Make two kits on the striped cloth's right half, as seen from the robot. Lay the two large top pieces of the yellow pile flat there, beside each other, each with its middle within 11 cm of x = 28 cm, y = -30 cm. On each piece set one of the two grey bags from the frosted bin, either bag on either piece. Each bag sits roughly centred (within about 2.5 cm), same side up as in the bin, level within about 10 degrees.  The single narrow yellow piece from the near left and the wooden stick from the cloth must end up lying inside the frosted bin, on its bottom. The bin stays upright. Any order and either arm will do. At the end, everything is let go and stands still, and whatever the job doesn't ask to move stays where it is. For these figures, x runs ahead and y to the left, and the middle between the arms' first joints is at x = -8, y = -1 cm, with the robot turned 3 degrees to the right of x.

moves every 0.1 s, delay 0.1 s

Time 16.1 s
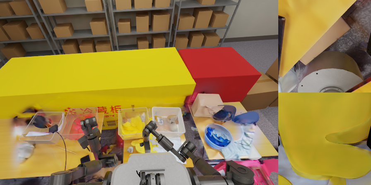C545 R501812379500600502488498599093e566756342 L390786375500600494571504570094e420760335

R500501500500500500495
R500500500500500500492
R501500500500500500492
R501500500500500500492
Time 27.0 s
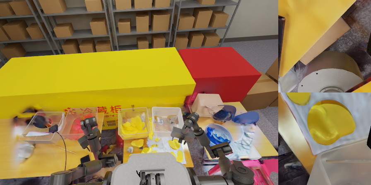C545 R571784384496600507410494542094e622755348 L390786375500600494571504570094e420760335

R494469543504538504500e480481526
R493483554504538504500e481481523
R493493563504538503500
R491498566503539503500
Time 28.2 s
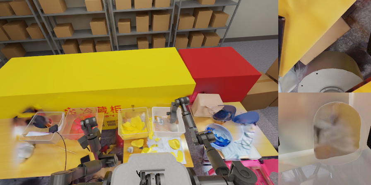C545 R566790445502598520514480597094e595741364 L390786375500600494571504570094e420760335

R504523510
R501511505
R500503501
hold
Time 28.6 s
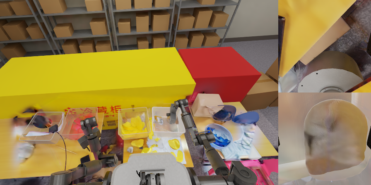C545 R567799449502598520514480597094e595741364 L390786375500600494571504570094e420760335

hold
R503505500
R507509500
R511516500
R513522500
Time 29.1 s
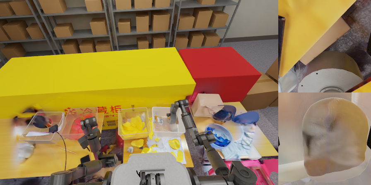C545 R568801449502598520513479597094e595742363 L390786375500600494571504570094e420760335

R509520500
R505516500
R502513500
R501511500e493504496
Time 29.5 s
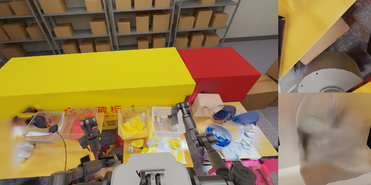C545 R571809450502598520514480597094e597744361 L390786375500600494571504570094e420760335

R499506495e493507494
R497503489
R496501485
R496501483
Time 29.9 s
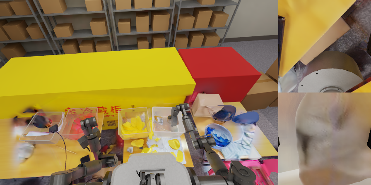C545 R571810448502598521513479597094e596747359 L390786375500600494571504570094e420760335

R496502485
R497502487
R498494493
R499486498
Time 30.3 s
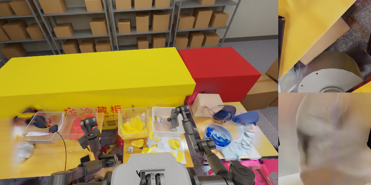C545 R570810442502598521513479597094e596751356 L390786375500600494571504570094e420760335

R491483509499500503500
R482483519497499506500
R483488519497499506500
R485494515498500505500
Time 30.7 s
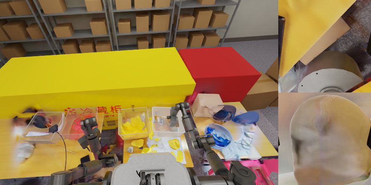C545 R566805445498598517514483598094e594745360 L390786375500600494571504570094e420760335

R492498508e491492506
R498499503e494499500
hold
hold
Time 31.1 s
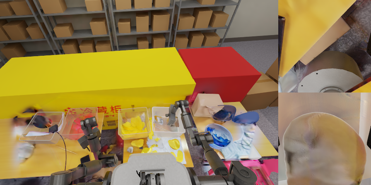C545 R563804448494599516514485598094e591741363 L390786375500600494571504570094e420760335

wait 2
R502505499500501500500
R503509499500502500500
R504513499
R505514499
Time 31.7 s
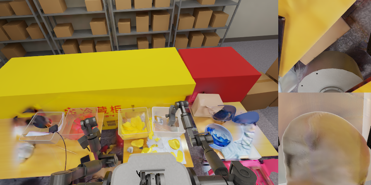C545 R563806448494599516515485598094e591742362 L390786375500600494571504570094e420760335

R505514499
R504513499
R502507499500500500495
R501502500500500500495
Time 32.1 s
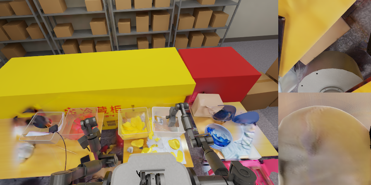C545 R565812448494599516516485598092e592744361 L390786375500600494571504570094e420760335

R500500500500500500490
R500500500500500500490
R500500500500500500490
R500500500500500500495
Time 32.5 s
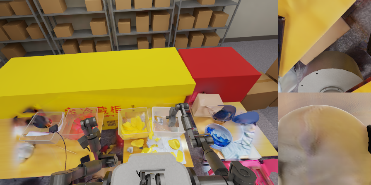C545 R565812448494599516516485598086e592744361 L390786375500600494571504570094e420760335

R500491500500500500495
R499483499500500500495
R496464497500500500505
R494448495
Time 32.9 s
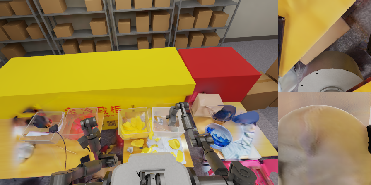C545 R564807447494599516515485598086e592743362 L390786375500600494571504570094e420760335

R493438494
R492435492
R491437484
R491441477
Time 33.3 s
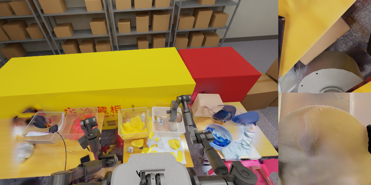C545 R562781443494599516516485598086e591738365 L391786375500600494571504570094e420760335

R492461460e490509493
R494477445e491523482
R495494435
R496500434500501501500
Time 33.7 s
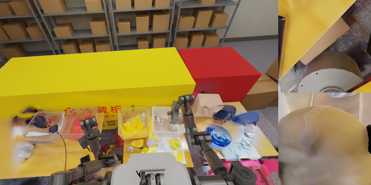C545 R560766425495599516516485598086e588741362 L391786375500600494571504570094e420760335

R496503432
R496502433
R497506434
R497512434
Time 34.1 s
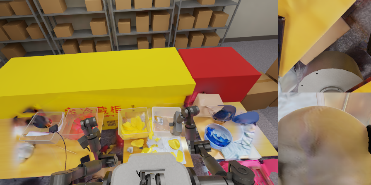C545 R560766396494598517517485597086e587754351 L391786375500600494571504570094e420760335

R498527440
R499539447e512536452
R501550455e520537443
R502557463
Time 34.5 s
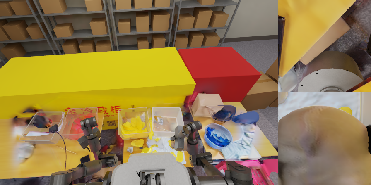C545 R559778373493598516517485597086e590767333 L391786375500600494571504570094e420760335

R502560472
R502561479
R502549488
R501537495
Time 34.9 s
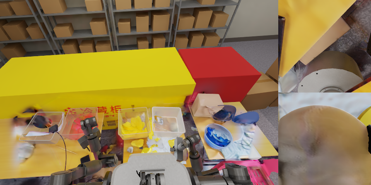C545 R560802363493598516516485598086e599778309 L391786375500600494571504570094e420760335

R500521499e511503488
R500511498e509501496
R501504501500501499514
R501501500500501499508
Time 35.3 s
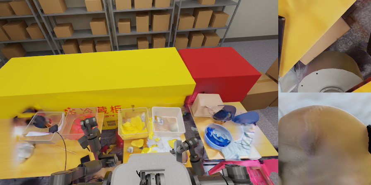C545 R560811362494599516517485597088e603780302 L391786375500600494571504570094e420760335

hold
hold
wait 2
R498492499
R497484498
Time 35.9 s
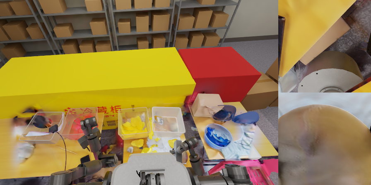C545 R561810362495599516517485597094e602780303 L391786375500600494571504570094e420760335

R496471499500503502500
R496461499500507503500
R495459514500515505495
R494461529500520507495
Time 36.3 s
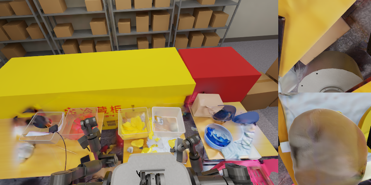C545 R559798362493599516526487596092e596777311 L391786375500600494571504570094e420760335

R492460542500524509492
R491460549499527509493e476474550
R491464555499528510500e479472548
R491467558499528510500
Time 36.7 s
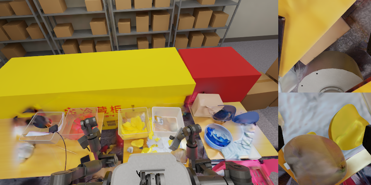C545 R556782380487598518561494579084e585769329 L391786375500600494571504570094e420760335

R490476560499528510500
R489483563500528509500
R489492563499528509500
R489497564499527510500
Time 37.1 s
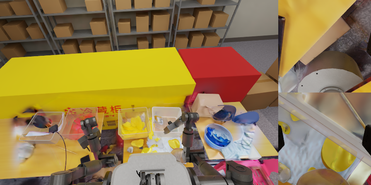C545 R551773405482596522589506546083e575758342 L391786375500600494571504570094e420760335

R489504563499528510500e492480519
R489508562499529510500e496481518
R490522557500517506500
R492535551500507502500
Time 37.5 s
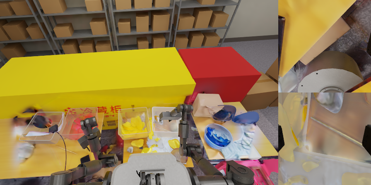C545 R546776432479594528598520507083e570750349 L391786375500600494571504570094e420760335

R494543539
R495544532
R497533520e512498506
R499520512e512499506
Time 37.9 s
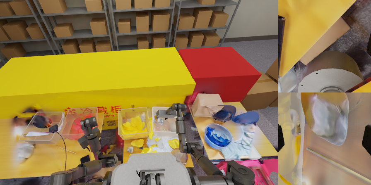C545 R542794447479594528598521503083e571747352 L391786375500600494571504570094e420760335

R500509507
R500502502
hold
hold
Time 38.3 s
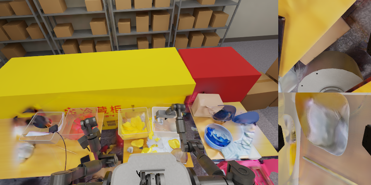C545 R542797450479594529598521503083e574746354 L391786375500600494571504570094e420760335

hold
R501506502501496499500
R502511503502493498500
R502514504501495498500
R501516504500497499500
R500515504
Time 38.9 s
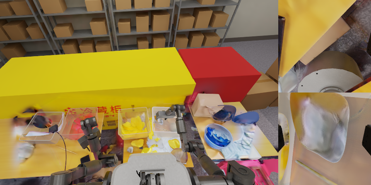C545 R542802451479594529598519510083e575747354 L391786375500600494571504570094e420760335

R499513505
R498513505
R498513504
R498512504
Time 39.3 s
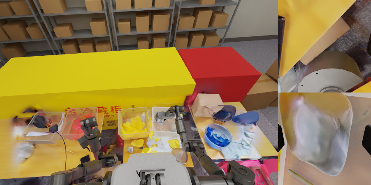C545 R542808453479594528598518511083e575746355 L391786375500600494571504570094e420760335

R498510504
R499506502500500500495
R500502500500500500495
R500500500500500500490
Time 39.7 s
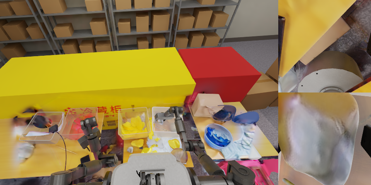C545 R541811454479594528598518511080e575746355 L391786375500600494571504570094e420760335

R500500500500500500490
R500500500500500500490
R500500500500500500490
R500500500500500500490
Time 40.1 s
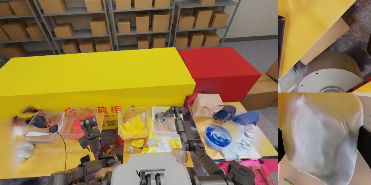C545 R541811454479594528598518511067e575746355 L391786375500600494571504570094e420760335

R500500500500500500490
R500500500500500500495
R500491499500500500495
R501483498500500500495
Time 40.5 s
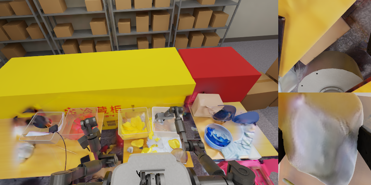C545 R541811454479594529598518511066e575746355 L391786375500600494571504570094e420760335

R503465492500500500505
R505451485
R506445476
R507443469
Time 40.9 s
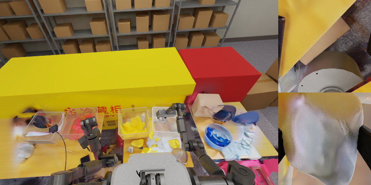C545 R543794450479593529598519511066e575746355 L391786375500600494571504570094e420760335

R508445465
R509446463e507502501
R512459453e510510494
R515471445501501500500
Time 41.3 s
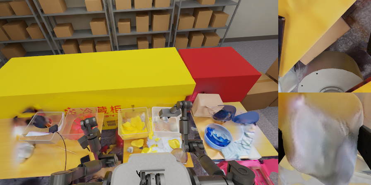C545 R547771434479593529598519511066e575748353 L391786375500600494571504570094e420760335

R516488438500502500500
R516498436500503500500
R516502435
R516502434499502500500
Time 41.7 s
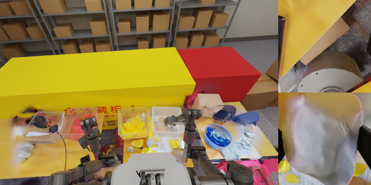C545 R555765408480593530598518508066e578757345 L391786375500600494571504570094e420760335

R517505437499503500500
R517508439e517522473
R517523458500503500500e521525464
R518537477500503499500
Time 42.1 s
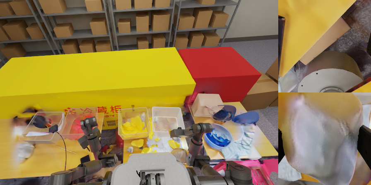C545 R562768383481593530598519505066e583766333 L391786375500600494571504570094e420760335

R516551499500503500500
R514560515
R511563518499502500500
R507561516
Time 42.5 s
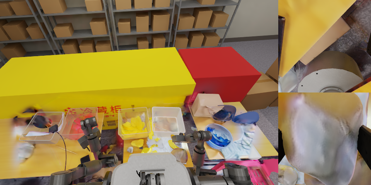C545 R569790385482593532598519501066e591776314 L391786375500600494571504570094e420760335

R503548510
R501536505e509505481
R500521502e507503489
R501511499
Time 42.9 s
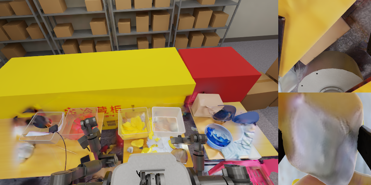C545 R570808389482593531598519500066e594779303 L391786375500600494571504570094e420760335

R500504499500500500515
R500501499500500500515
R500500500500500500505
hold
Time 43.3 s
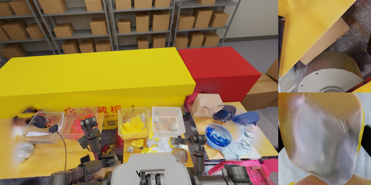C545 R570810389482593531598519500081e595779302 L391786375500600494571504570094e420760335

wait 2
R501492498
R502485495
R502473492500500500495
R502464490500500499495
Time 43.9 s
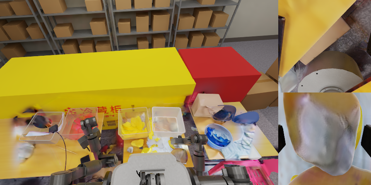C545 R570805387482593531598518500079e594779303 L391786375500600494571504570094e420760335

R490469494501498498492
R477477497501496498493
R457487495501495498500
R443494494501495498500
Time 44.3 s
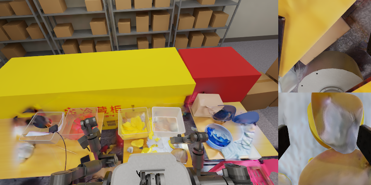C545 R564794385484594531599516504071e590777310 L391786375500600494571504570094e420760335

R437498492501495498500
R436499493501494497500e470495503
R435500493501494497500e472493506
R436499493501494497500
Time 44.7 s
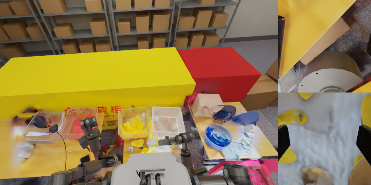C545 R538794380485594531599512512070e576775310 L391786375500600494571504570094e420760335

R435499492501494497500
R435499492501494497500
R435499493501494497500e472486514
R435499494501494497500e475484518
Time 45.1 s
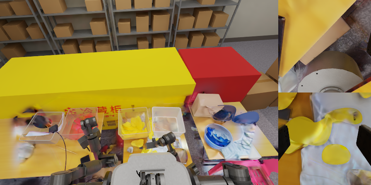C545 R511794376487594531598507520070e562770311 L391786375500600494571504570094e420760335

R436501497501494496500
R435503498501494497500
R440505498502494498500e480478526
R446507498501495498500e498471556
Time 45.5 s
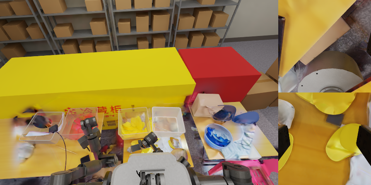C545 R484795373488594531596503528070e550763317 L391786375500600494571504570094e420760335

R468510497501497498500
R485511494
R493509493
R497505497e503496509
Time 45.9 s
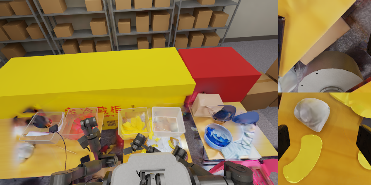C545 R472800371489594532595501531070e550756329 L391786375500600494571504570094e420760335

R499502499e502497507
hold
hold
hold
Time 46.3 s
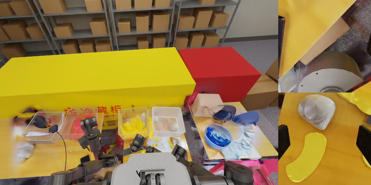C545 R471800370489594532595501531070e550756331 L391786375500600494571504570094e420760335

hold
R499507498500500499495
R498514496500500499495
R496522492500501500492
R494527490500501500492
R494526490500500500492
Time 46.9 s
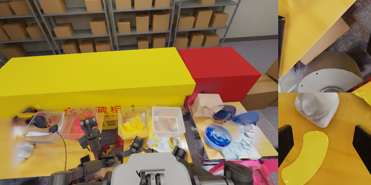C545 R470807368490594532595500530061e550757328 L391786375500600494571504570094e420760335

R494523492500500500494
R497515495
R499507499
R500503500500500500495e499503493
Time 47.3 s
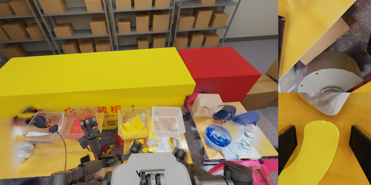C545 R469815366490594532595500530055e551759327 L391786375500600494571504570094e420760335

R500501500500500500495e499503493
R500501500500500500492
R500500500500500500492
R500500500500500500492
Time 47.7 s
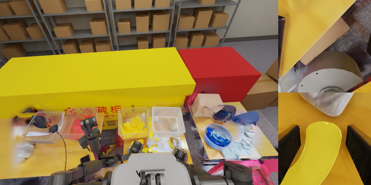C545 R468816366489594532595500530046e551759326 L391786375500600494571504570094e420760335

R500500500500500500492
R500500500500500500492
R500500500500500500492
R500500500500500500492
